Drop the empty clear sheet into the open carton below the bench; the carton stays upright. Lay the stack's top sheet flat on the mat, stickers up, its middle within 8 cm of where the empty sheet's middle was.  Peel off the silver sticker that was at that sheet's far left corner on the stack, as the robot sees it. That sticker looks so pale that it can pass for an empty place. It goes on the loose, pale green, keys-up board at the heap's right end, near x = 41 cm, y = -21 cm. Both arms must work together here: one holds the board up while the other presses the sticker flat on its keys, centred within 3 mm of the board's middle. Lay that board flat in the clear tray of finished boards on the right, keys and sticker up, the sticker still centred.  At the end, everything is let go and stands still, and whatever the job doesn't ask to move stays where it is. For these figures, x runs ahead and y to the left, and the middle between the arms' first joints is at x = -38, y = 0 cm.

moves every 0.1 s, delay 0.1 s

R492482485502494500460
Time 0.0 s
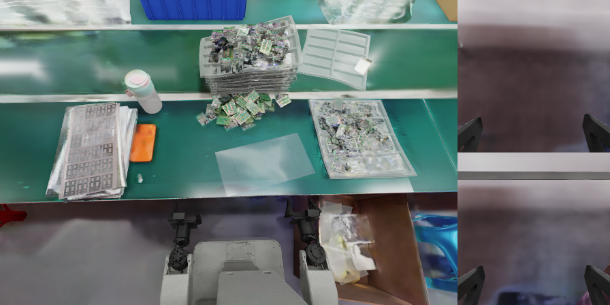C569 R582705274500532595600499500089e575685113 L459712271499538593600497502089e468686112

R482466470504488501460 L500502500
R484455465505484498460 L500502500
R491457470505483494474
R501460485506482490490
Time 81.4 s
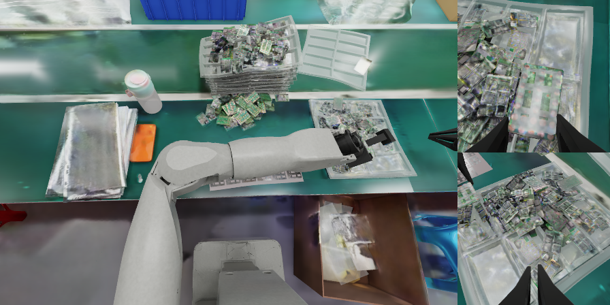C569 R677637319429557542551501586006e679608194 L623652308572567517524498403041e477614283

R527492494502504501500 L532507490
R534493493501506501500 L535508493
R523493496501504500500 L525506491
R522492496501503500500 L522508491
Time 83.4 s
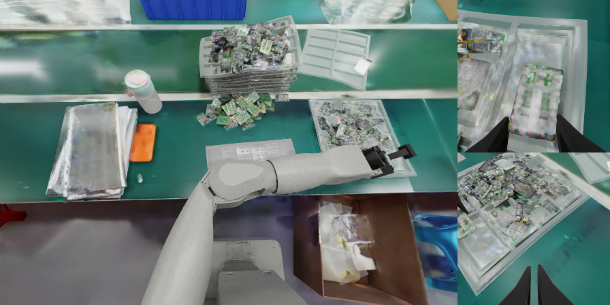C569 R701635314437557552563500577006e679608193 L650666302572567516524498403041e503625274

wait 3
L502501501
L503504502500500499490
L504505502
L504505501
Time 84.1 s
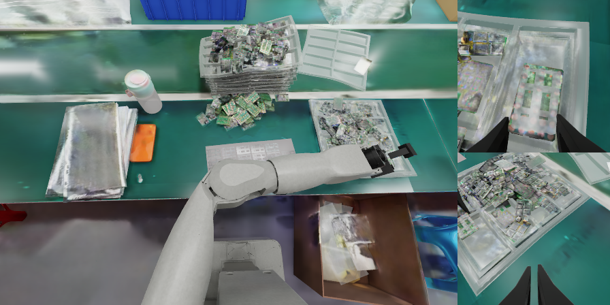C569 R701635314436557552563500577006e679608193 L650666304573566516524498403041e504625274

L504507500
L504507499e504510496
L504507499500500499490e503511496
L504509499
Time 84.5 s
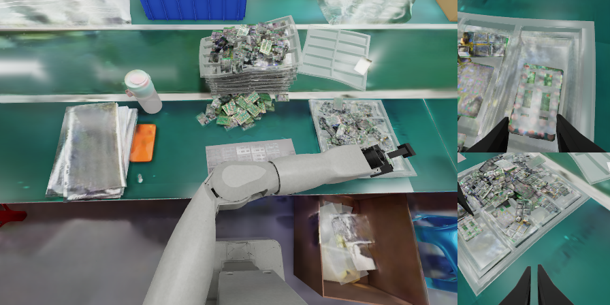C569 R701635314436557552563500577006e679608193 L651667304573566517524499403041e505627273

L503508499
L502506499
L501507498
L501507499
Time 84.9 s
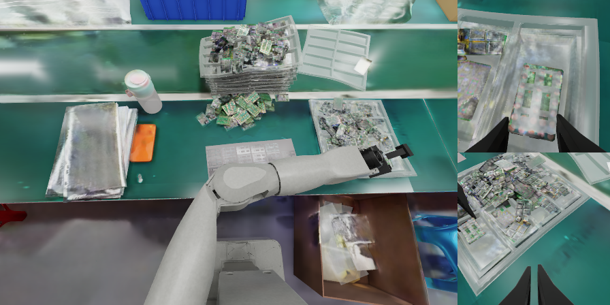C569 R701635314436557552563500577006e679608193 L652670304574566516524498403041e506629272

L501508499e501512496
L501509498
L501509497
L500509498
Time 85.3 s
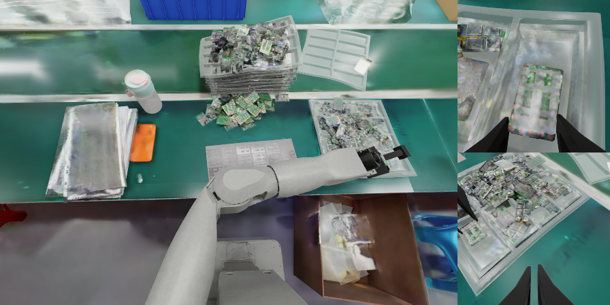C569 R701635314436557552563500577006e679608193 L652672305574565517523498403041e506633271

L500510498
L500509499
L500512499
L500500500500500500490
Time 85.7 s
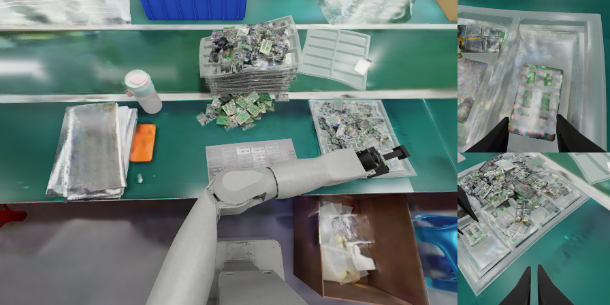C569 R701635314436557552563500577006e679608193 L653672305575564517523498403041e506635270

hold
hold
hold
R500500499500500500540 L500502500500500500514
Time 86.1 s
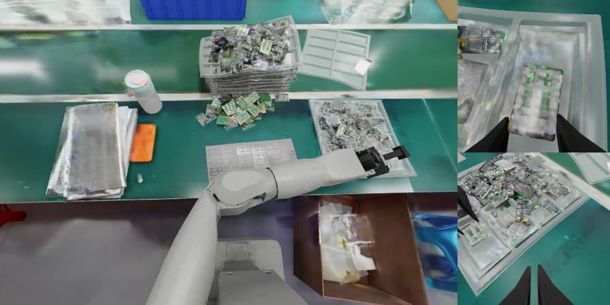C569 R701635314436557552563500577006e679608193 L653672305575564517523498403041e506636270

R500500499500500500540 L500502500500500500511
R500500499500500500530 L500501500500500500508
R500501500500500500510
hold
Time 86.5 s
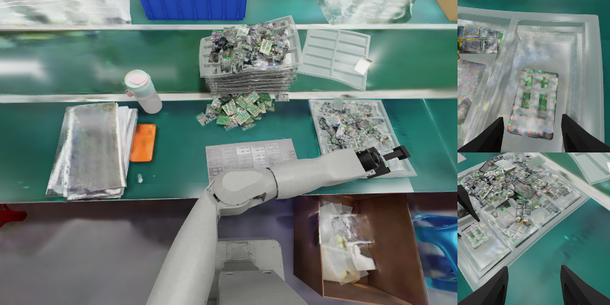C569 R701635314436557552563500577046e679608193 L653672304575564516523498403051e506636270

hold
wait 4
L495490501
L490479501
L483470500
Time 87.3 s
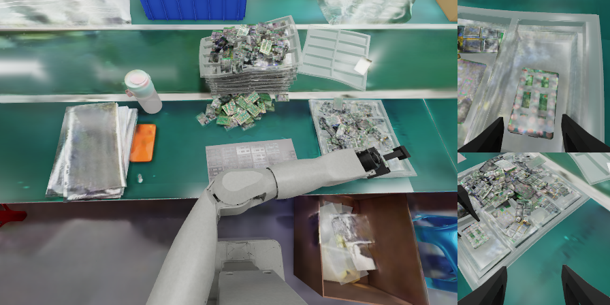C569 R701635314436557552563500578048e679608193 L652672304575565516523498403051e505636270

L477464504
L475467505e473480517
L484482504e482480513
L487483503
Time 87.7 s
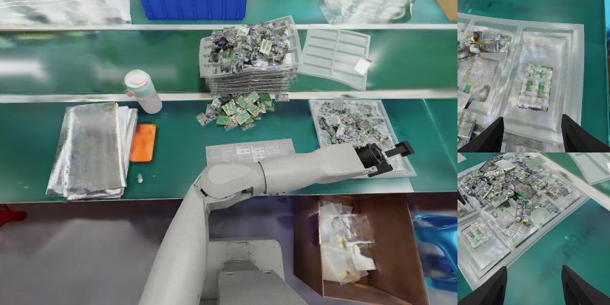C569 R701635314436557552563500578048e679608193 L644661304575565516523497403051e498632274

L489480501
L489483495
L488485500e486480509
L489487503e487476509
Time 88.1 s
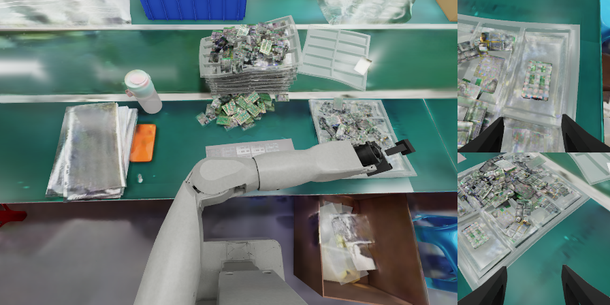C569 R701635314436557552563500578048e679608193 L640657303575565515523497403051e493627277

L492485505
L495483503
L496490498
L495493497e493485504
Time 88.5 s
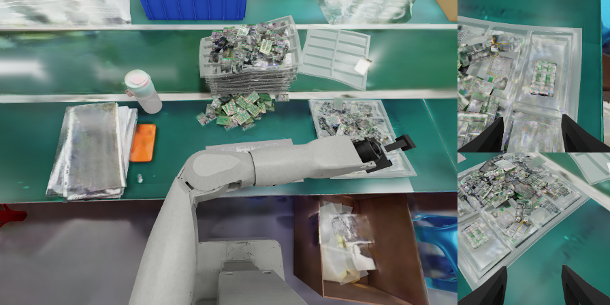C569 R701635314436557552563500578048e679608193 L637653305575564517523498403051e489621279

L494491500e493483505
L495489502
L499487503
L500494500
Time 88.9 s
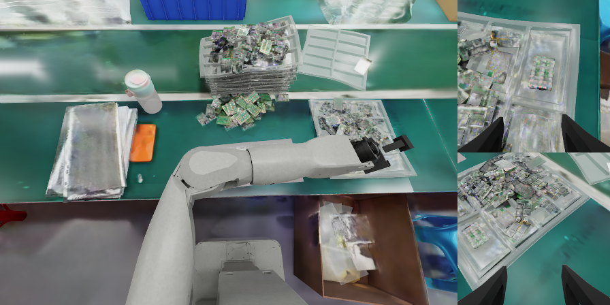C569 R701635314436557552563500578048e679608193 L635652304574565516523498403051e487618280

L501497498
L501497498
L501498499
L500498499
